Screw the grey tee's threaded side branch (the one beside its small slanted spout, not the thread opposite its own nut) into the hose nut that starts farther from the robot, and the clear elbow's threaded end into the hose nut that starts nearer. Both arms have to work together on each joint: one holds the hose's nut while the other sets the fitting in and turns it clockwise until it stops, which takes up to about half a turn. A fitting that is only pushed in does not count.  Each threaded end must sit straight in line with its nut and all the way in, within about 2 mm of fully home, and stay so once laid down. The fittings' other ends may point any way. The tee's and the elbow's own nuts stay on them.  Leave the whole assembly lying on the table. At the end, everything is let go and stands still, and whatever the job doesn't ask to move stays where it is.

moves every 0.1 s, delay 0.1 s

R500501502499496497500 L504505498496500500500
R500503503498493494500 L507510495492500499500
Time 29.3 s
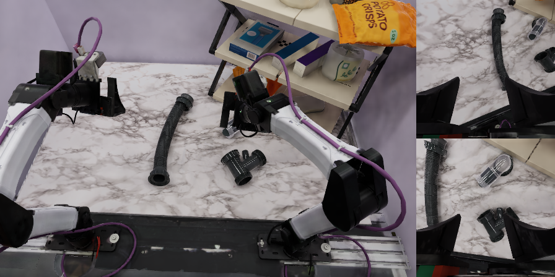C554 R525676392488575565599517499086 L431657392535564569593483468086

R500505507496485488500 L515520490484499499500
R499505511495478483500 L520527486478498500500
R498502517494467477500 L528535479469496502500
R500502521494459473500 L532539475463494503500
R502505522492452470500 L534542469459491507500
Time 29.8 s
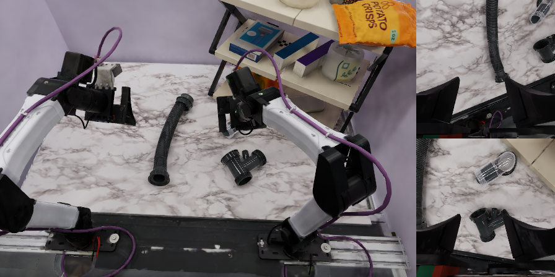C554 R523680394488582556598501519086 L439669386535580549593476472086

R505509522490447468500 L534546464457489511500
R505511522489443469500 L533545459458488516500
R505511522488441470500 L531542458460488520500
R505512521488438473500 L525534463466488521500
R505512521487437476500 L519527468472489521500
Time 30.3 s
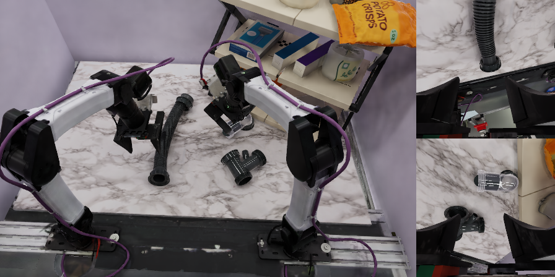C554 R523686403490592537564477573086 L455689373519598501598482490086

R504514520486435480500 L511516475480491518500
R503515520485435483500 L507508481485493515500
R502516518484435486500 L502499489492494510500
R501516516484436489500 L499495494495496506500
R501514512484442492500 L497492496498497504500
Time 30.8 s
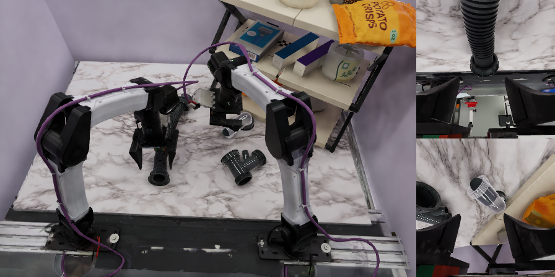C554 R522694412494599515493484599086 L461698366503598480600497500086

R501512508485449495500 L496492497498499503500
R502509503487460497500 L497492498499499503500
R502506500489469499500 L497492498
R503502496492480499500 L497493499
R502498495494488500500 L498496499
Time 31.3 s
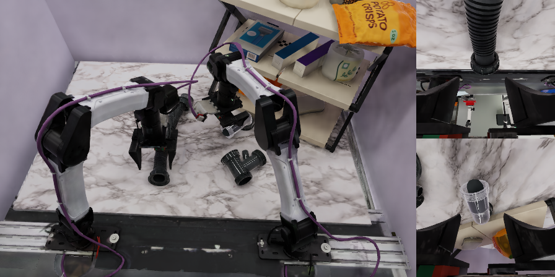C554 R522699417496600500445498583086 L460697365501598479600499501086

R503497494495494500500 L498498499
R502497495496497501500
R502498496497498501500
R502499496497499501500
R503499497
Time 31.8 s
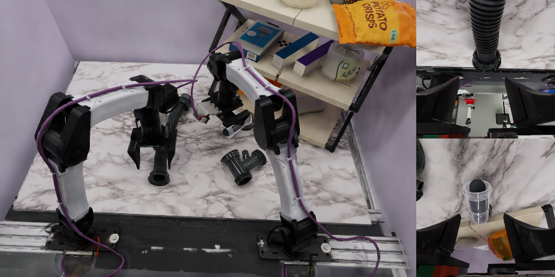C554 R522699416497600497438500579086 L459696365499598478600501502086

R502499498
hold
hold
hold
hold
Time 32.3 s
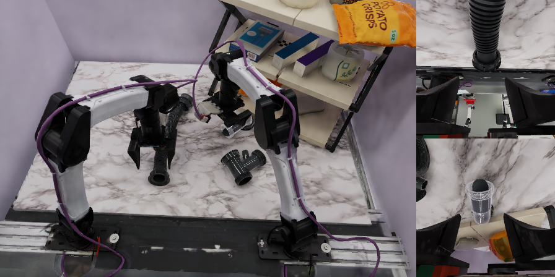C554 R522699416496600495438502579086 L460696365499598478600501502086

hold
R501506500
R502511500
R503524499500499500500
R504535498
R504536499
R502531503503499501500
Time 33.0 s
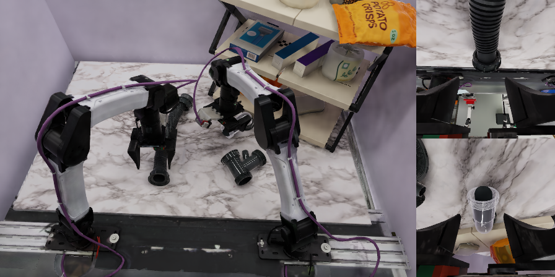C554 R523706414498600491438505578086 L459696365499598478600501502086

R499520507505499502500
R498513507505499502500
R499506506504499501500
R500503503
R501502501
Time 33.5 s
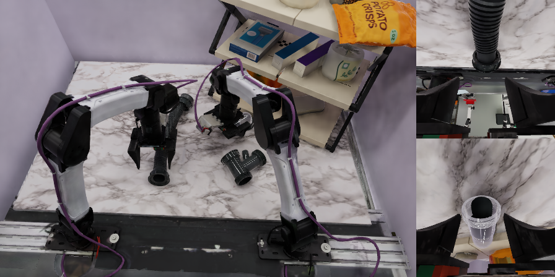C554 R523713415497600494437503578086 L460696365499598478600501502086

R502502500
R502502499
R502502499
R502501499
R501498500
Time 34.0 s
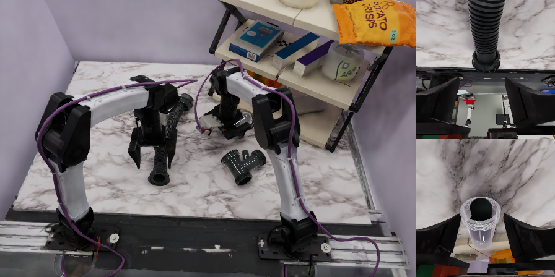C554 R523714415496600494437503577086 L460696365500598478600501502086

R501497501
R501496501
R501495501
R501495501
R501495501
R501495501
R501495501501501500460
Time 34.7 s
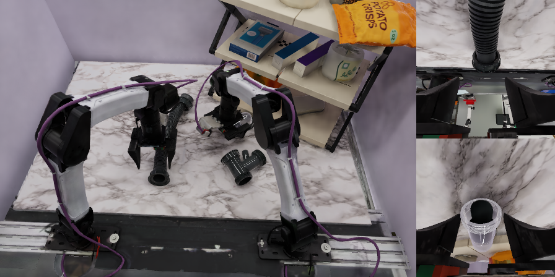C554 R523715415497600494437503577086 L460696365500598478600501502086

R501496501501501500460
R501496500501500500460
R500498500500500500460
R500499500500500500460
R500499500500500500460
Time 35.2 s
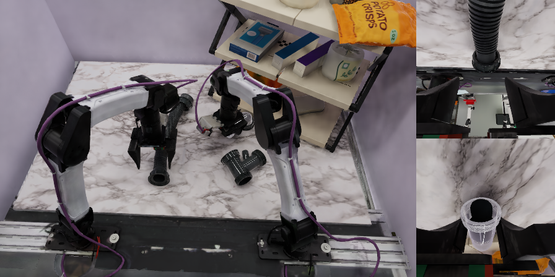C554 R523714415496600494437502577052 L460696365500598478600501502086

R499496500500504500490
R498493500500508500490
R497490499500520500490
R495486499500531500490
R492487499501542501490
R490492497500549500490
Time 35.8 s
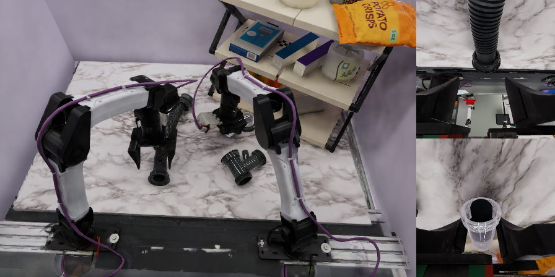C554 R524712415496600496450502586052 L460696365500598478600501502086

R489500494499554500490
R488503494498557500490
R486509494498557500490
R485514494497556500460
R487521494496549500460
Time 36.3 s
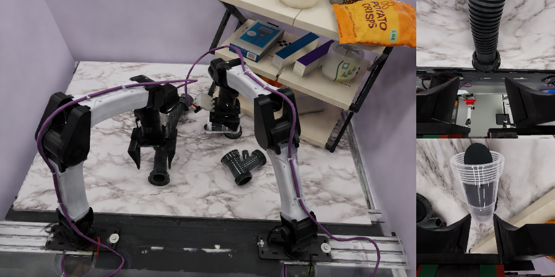C554 R522706415494600502508498600028 L460696365500598478600501502086

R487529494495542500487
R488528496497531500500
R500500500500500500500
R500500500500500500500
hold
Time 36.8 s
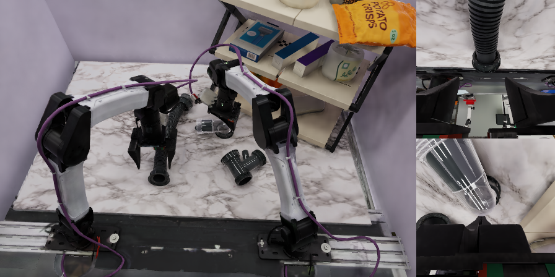C554 R521708413495600502542501591000 L460696365500598478600501502086

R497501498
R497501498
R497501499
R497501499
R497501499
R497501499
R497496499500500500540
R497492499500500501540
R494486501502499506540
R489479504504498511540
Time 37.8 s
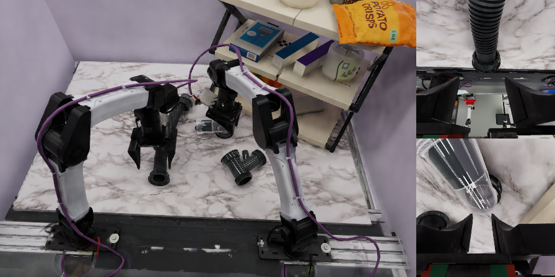C554 R522708412495600501541501591039 L460696365500598478600501502086

R479479507509495523540 L502502497499500500500
R470483507512492533531 L504503494498500500500
R465494509514489541509 L506513492496500500500
R459500518517488547500 L507522490496499500500
R455510524519487548500 L505533492496499500500
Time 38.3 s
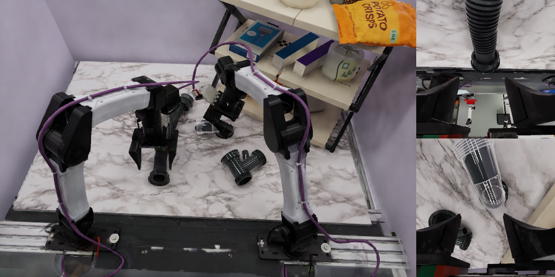C554 R518703409475597505537505593085 L460697364499598478600501501086

R452515525520487548500 L503541492496498500500
R456515524518488541500 L502539494497498499500
R461512522517489534500 L502535496
R500500500500500500500 L500500500500500500500
R500500500 L500500500
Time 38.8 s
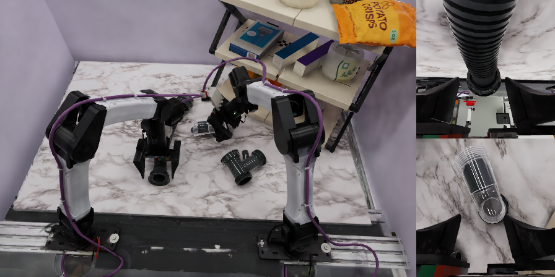C554 R510709411440579513529506596085 L461709363498597475600502501086

R510500492494502491500 L500496499
R507501495496501495500 L498499497
R503501499497501497500 L497499496
L498499496
L498499496
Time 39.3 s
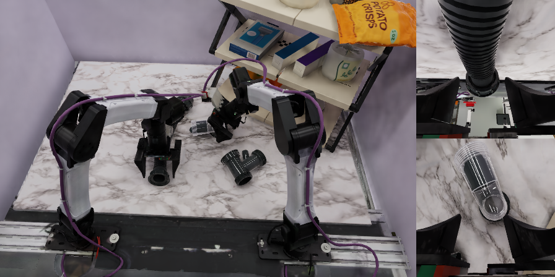C554 R511709410442581512530507595085 L462709364498597476600502501086

R499501503 L498499496
R498501504 L497499497
R498502504 L497499497
R498503503 L497499497
R498504502 L497499497
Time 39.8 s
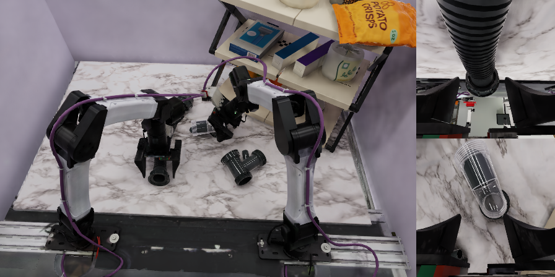C554 R512708410444582511530508595085 L462709364498597476600502500086

R498504501 L497499497
R498504501 L498499497
R499503501 L498500498
R499501502 L498500498
hold
